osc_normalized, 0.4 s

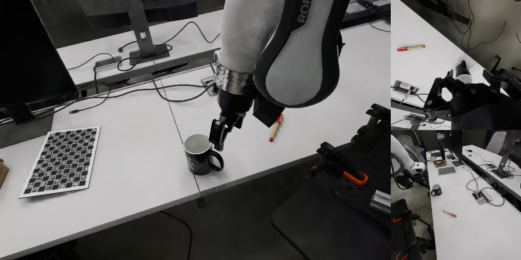R 375 210 158, 15 9 -99, -33 94 3, 87. Camera 49 470 572, 66 -35 -67, -57 -81 -13

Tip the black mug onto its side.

[0.003, 0.012, -0.093, -0.014, -0.038, 0.005, -0.99]
